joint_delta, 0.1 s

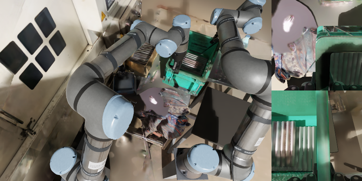R joints -103 -121 -68 -76 108 -74, 697 -517 233, 14 29 -95, 88 -48 -2, 21. L joints -127 -120 -66 -83 81 -98, 463 -256 234, -9 -13 -99, 87 -49 -1, 21. Camera -106 -22 996, 50 1 -86, -1 -100 -2

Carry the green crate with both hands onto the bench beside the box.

R552415632461502507479 L549491509504497498479
